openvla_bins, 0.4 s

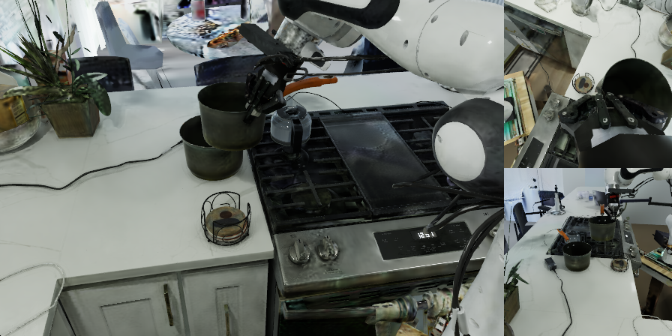R -8 -114 920, -52 79 34, -51 -60 62, 5. Camera 762, 0 -80 -61

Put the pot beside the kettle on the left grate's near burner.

164 130 133 128 127 127 0
